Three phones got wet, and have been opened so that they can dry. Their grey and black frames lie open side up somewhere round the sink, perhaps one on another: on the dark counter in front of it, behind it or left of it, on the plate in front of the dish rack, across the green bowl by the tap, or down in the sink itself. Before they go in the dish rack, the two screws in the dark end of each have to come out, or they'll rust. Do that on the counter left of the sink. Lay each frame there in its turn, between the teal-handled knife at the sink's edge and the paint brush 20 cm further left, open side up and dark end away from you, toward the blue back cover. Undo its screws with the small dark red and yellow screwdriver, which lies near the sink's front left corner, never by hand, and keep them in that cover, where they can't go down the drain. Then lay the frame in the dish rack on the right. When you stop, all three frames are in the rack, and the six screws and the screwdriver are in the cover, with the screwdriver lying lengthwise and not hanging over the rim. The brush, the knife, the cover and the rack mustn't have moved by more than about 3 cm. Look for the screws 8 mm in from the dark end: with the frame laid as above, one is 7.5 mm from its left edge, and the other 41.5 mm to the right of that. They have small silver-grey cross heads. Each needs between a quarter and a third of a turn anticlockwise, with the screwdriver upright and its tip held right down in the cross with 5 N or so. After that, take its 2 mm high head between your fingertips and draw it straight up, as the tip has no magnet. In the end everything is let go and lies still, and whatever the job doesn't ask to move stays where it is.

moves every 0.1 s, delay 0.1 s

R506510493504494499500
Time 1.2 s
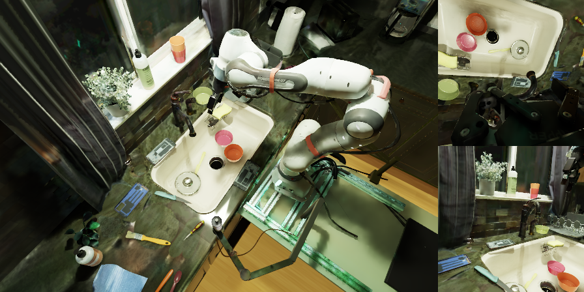C559 R494715426476596487460478411088e613650373

R511521485507489497500
R517530478511483496500
R521535475513481495500
R523535475514480496500
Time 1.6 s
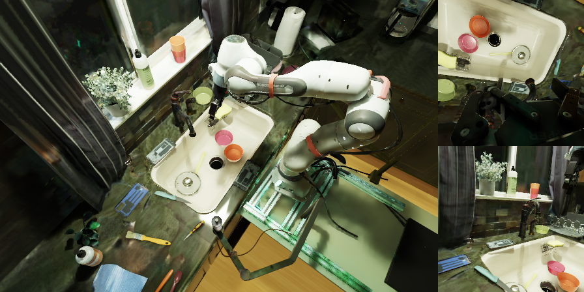C559 R496722421483598489470484406088e615650372

R524534476515479496500
R524534477514479496500
R524534477514478496500
R523534478513478495500
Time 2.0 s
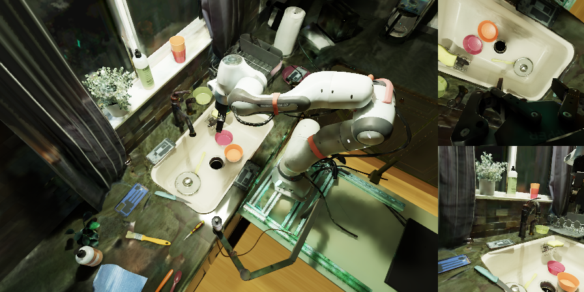C559 R502733413491600498489497401088e620653370

R523534478513478495500
R522533479512478494500
R522533479512478494500
R521533479511478494500
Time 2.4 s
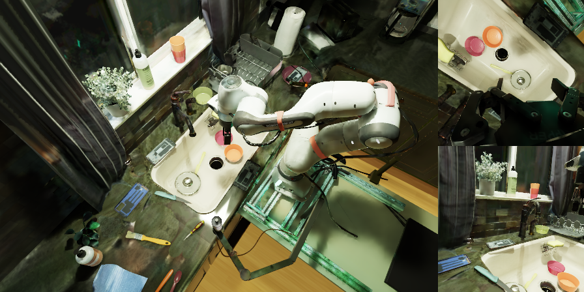C559 R509743405499600507510507401088e623654370

R521533480511478494500
R521533480510478493500
R520533480510478492500
R519533480509478492500
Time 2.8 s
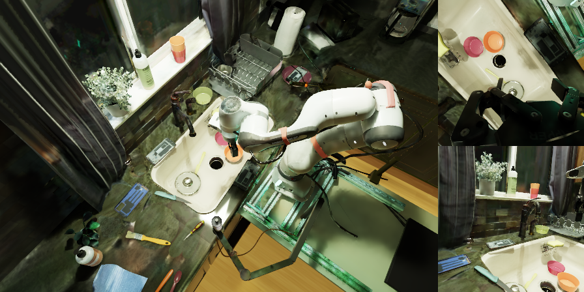C559 R515753397506599515531513406088e625655371

R518533480509478491500
R518534480508478490500
R517535480508478489500
R516536480507478488500
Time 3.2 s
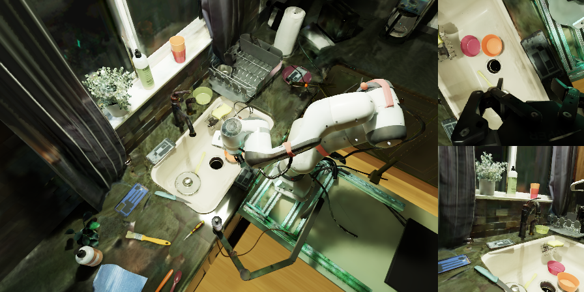C559 R521763390512596524551515415088e624654373

R516537480506478488500
R516538482505479487500
R515539485505479487500
R510529491504484490500
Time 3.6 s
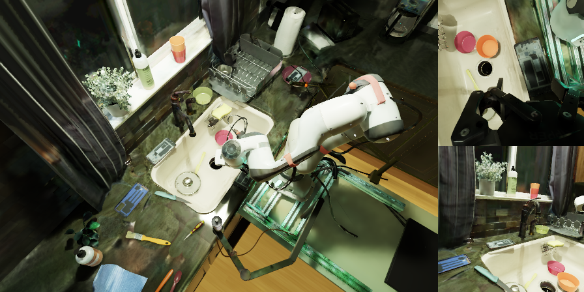C559 R527773385519593533568512428088e618651375

R508528494503486491500
R507525497502488491500
R507524498502488492500
R506521498502489493500
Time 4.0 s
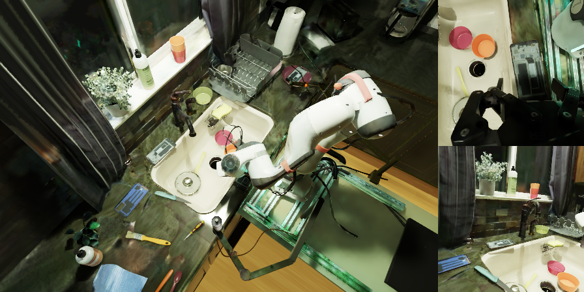C559 R530781383523590538577507436088e609648375

R504518498501491494500
R503515499501492495500
R502512499501493496500
R501511500501493497500
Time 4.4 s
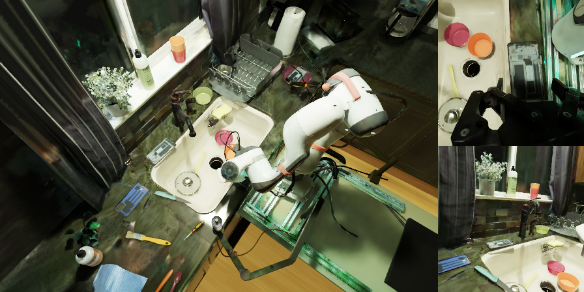C559 R533785382526588540581503441088e602646375

R500509500501494497500
R499508500500494498500
R499508500500495498500
R498506500500495498500
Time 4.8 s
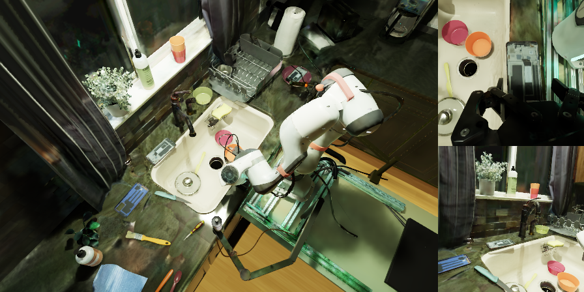C559 R534788382527587542583500445088e598646375

R497504501500496499500
R496502501
R495501501
R495500501
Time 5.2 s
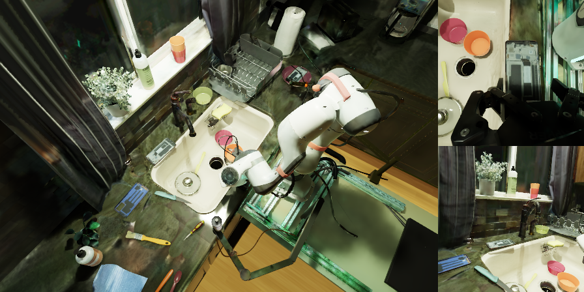C559 R534789382528586542584499446088e596645375

R494500501
R495500501
R497500501
R498500501
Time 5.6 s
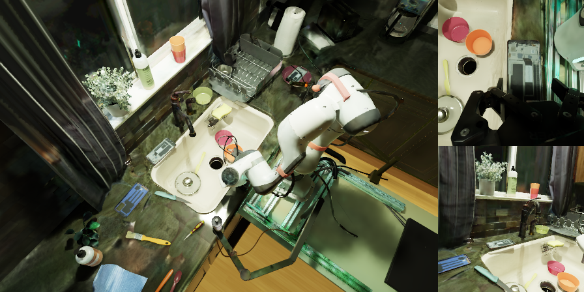C559 R533789382526587543585500447088e596645375

hold
hold
hold
hold
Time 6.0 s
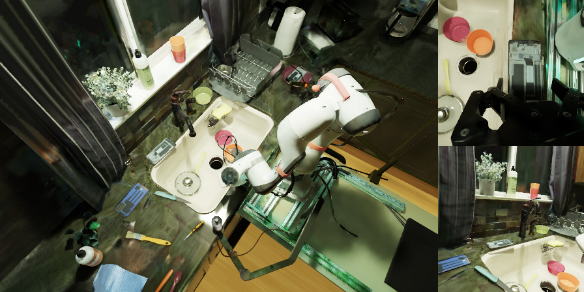C559 R533789382526587543585500448088e595645375

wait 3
R502506500
R504511500
R505514501
R505512501
R505512502
R505512502
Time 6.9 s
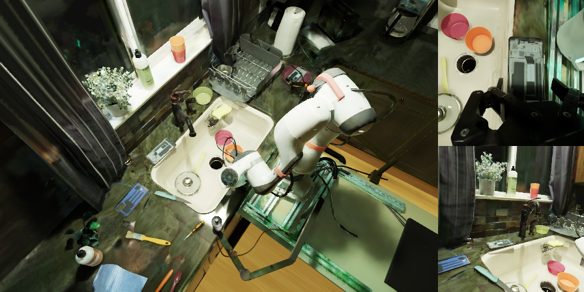C559 R533792382527587542586498449088e592645375

R504512502
R504510501
R505510501
R505510502
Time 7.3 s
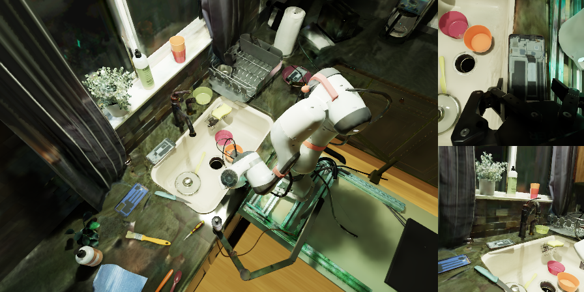C559 R533794382527587542586498449088e588645376

R504509502
R504508502
R504506502
R504504502
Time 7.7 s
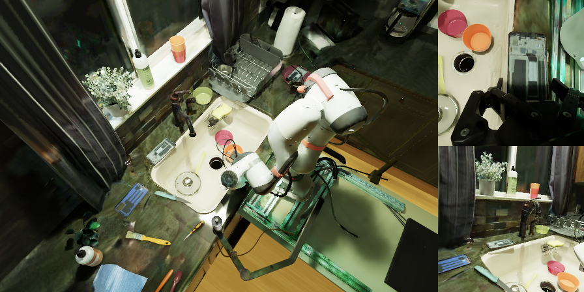C559 R533796382527587542586498449088e586645376

R504502502
R503502502502502502500
R503501502
R503501501
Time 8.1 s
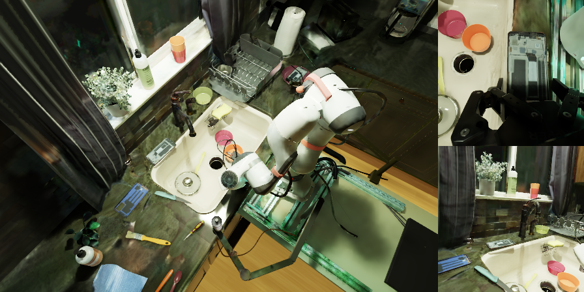C559 R534797382527586543585499448088e585645376

R502501501
hold
hold
hold
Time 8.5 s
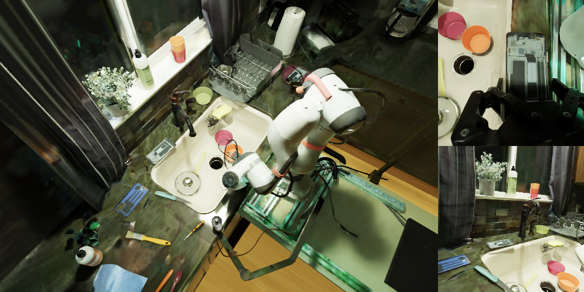C559 R534797382527586543585500447088e585645376

hold
R500499500500500500467
R500499500500500500467
R500499500500500500469
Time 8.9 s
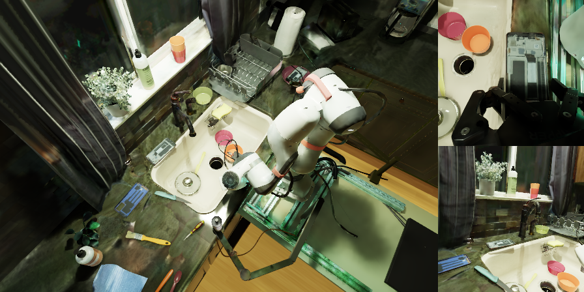C559 R534797382527586543585500447078e586645376

R500499500500500500477
R500499500500500500477
R500499500500500500477
R498476499
R496453498
R485449491498506502490
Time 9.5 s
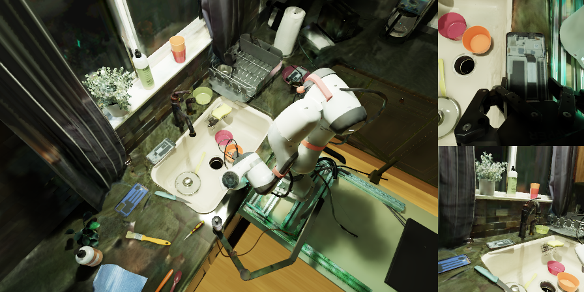C559 R534794383527586543584500446078e589645375

R473452484496511505490
R466468478495516505490
R464483475494519503490
R462494473494521502490
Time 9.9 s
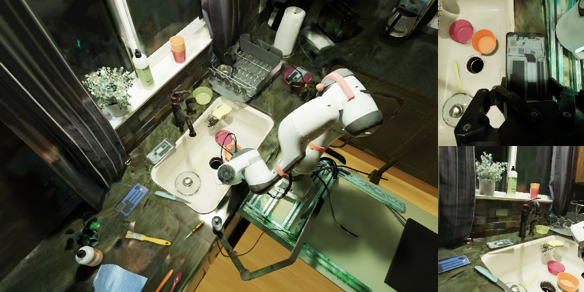C559 R525783379523589539578507438078e596646375

R461501471494523500490
R460504470493524499490
R458506468493524498490
R457506468493524498490
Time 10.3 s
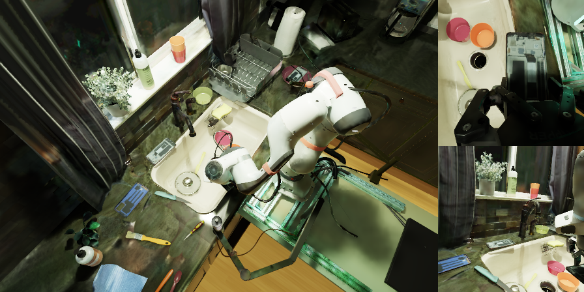C559 R513782373525592531564509423078e586645376

R456506467493524498490
R456505467493524497490
R457505468493524497490
R457504469494524496490
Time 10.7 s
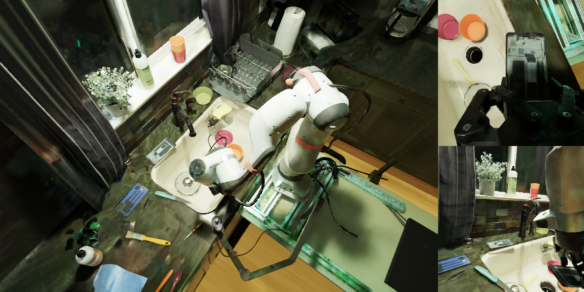C559 R500783366527594521546507411078e573646380

R457504470494524495490
R457504470494524495490
R457504470494524494490
R457505471494524494490
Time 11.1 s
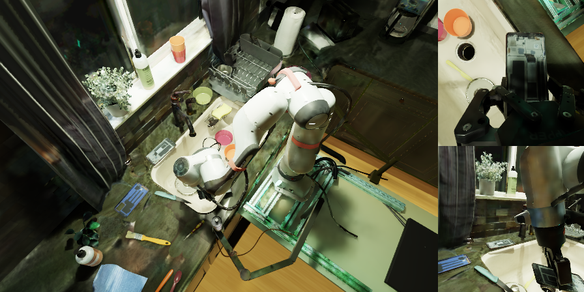C559 R488783359529595512526504403078e560649383

R457505471495524493490
R456505470495524493490
R456504470495524493490
R457505469495523492490
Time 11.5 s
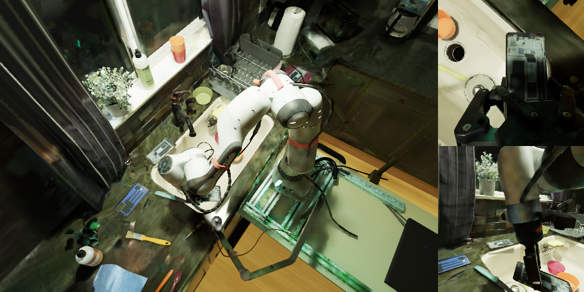C559 R475784352531595502504501400078e549654386

R457505469495523491490
R457505470495523491490
R456505470496523491490
R456505471496523490490
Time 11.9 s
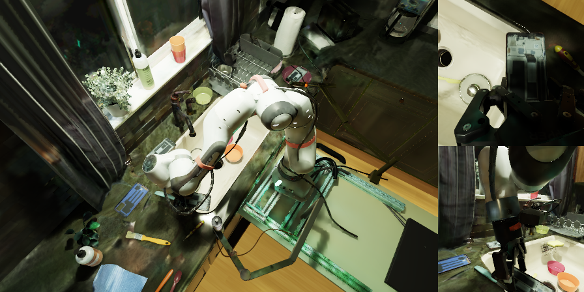C559 R463784345533594492482498402078e538661387

R456505470496522489490
R456506470496522489490
R455507471496522489490
R455507471496522488490
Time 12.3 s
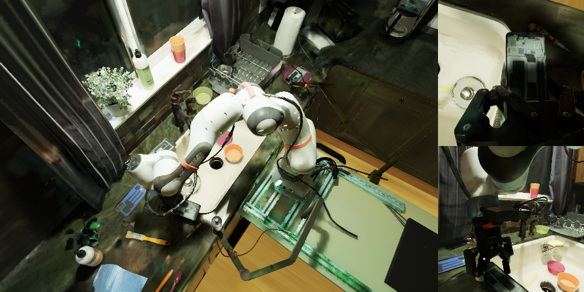C559 R450784338535592483461497408078e529669387

R456507472496521488490
R468506478496515490490
R472513481497513491490
R477518483497511491490
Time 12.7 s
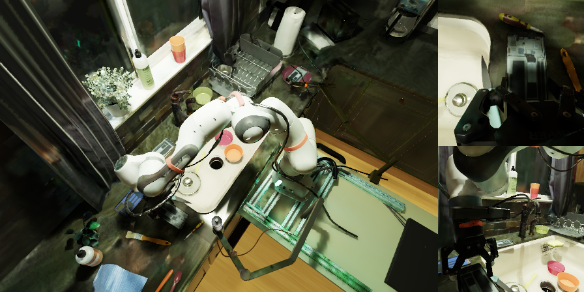C559 R439785332536590475446498416078e521679385

R481519485497510491490
R487522489498507493490
R493522493498504494490
R498521495498502495490
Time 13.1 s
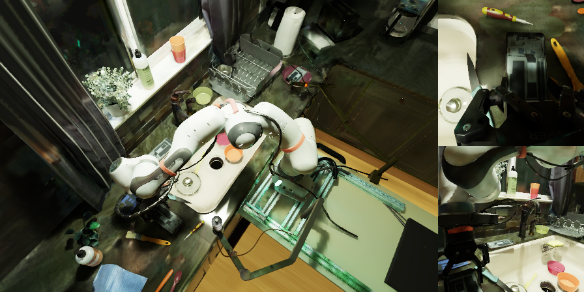C559 R435790330537588471440499420078e516686384

R500518496498502495490
R500515497498501496490
R500512497499501496490
R499512497499501497490
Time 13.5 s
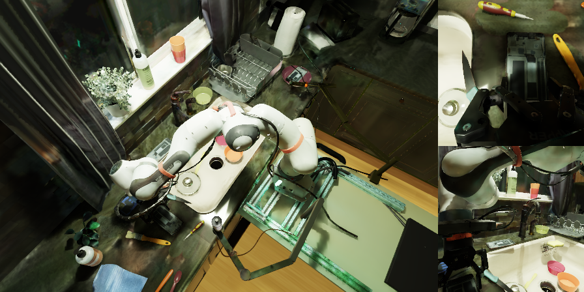C559 R435794329539588471440500420078e515689384

R500513497499501497490
R500512497499501497490
R500512498499501497490
R499511498498501498490
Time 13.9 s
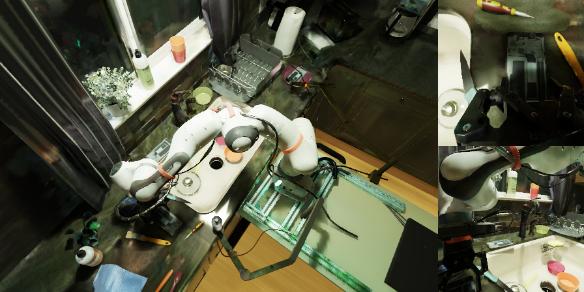C559 R435795329539587471440501420078e514690384

R499509498
R499508498
R499507498
R499507498
R499507498498501498514
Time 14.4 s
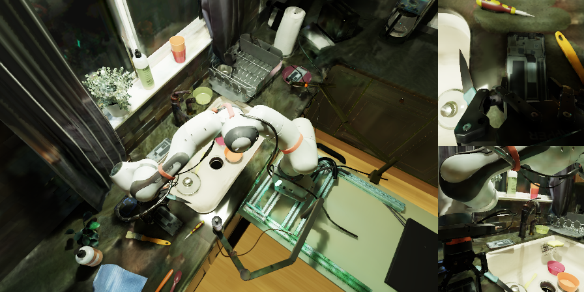C559 R435796329539587471440501420078e514691384

R499507498499501498511
R499505498499500499511
R500502498499499499505
hold
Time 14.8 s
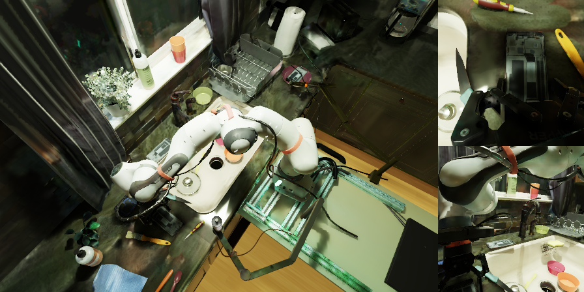C559 R434798329540587469439500421088e513692383

R501498500
R502498502
R502498502
R502499501
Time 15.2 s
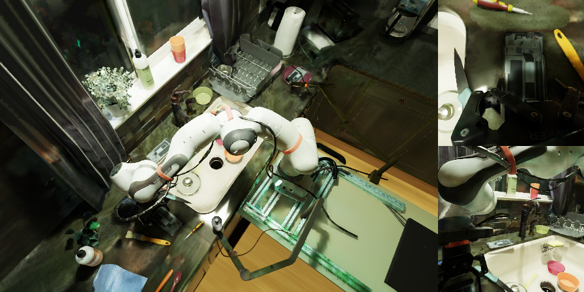C559 R434798329540586469439500421088e513693383

hold
hold
hold
R504485499500504500500
R506470498499507501500
